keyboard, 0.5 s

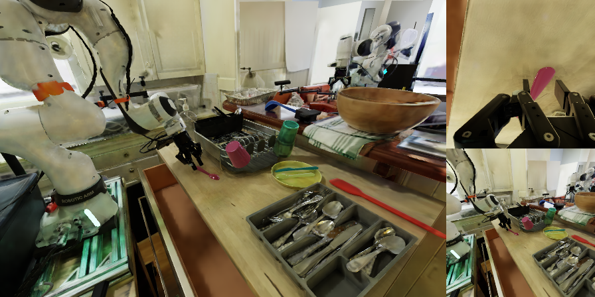R -138 416 693, 43 87 -26, 56 -2 83, 35. Camera 437, -3 44 90, 100 6 0

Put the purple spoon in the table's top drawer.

> f6 x1
